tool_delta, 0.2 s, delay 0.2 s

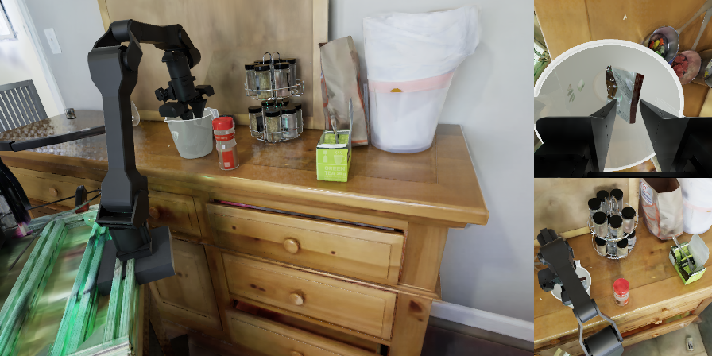R -239 260 895, 5 99 10, 44 -11 89, 34. Camera 347, -4 46 89, 100 9 0

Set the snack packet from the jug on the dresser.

R499497507501500502499
